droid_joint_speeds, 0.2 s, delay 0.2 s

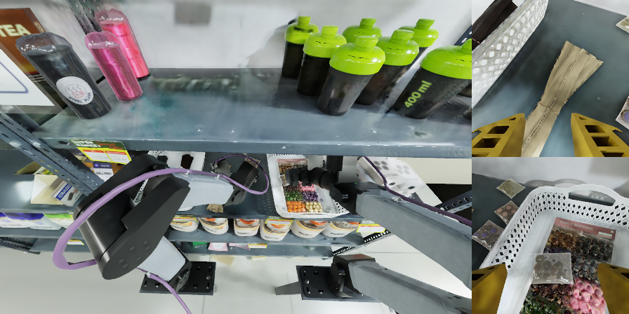R joints 5 67 29 0 -12 -8, 329 -165 120, 75 28 -60, 33 -94 -2, 85. L joints -38 92 39 -12 -43 -56, 309 130 51, 66 35 -66, 47 -88 0, 39. Camera -40 55 603, 66 3 -75, 3 -100 -1

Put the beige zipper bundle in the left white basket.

[0.00, 0.00, 0.00, 0.00, 0.00, 0.00, 0.09, 0.41, -0.14, -0.15, 0.33, 0.80, 1.04, 0.35]
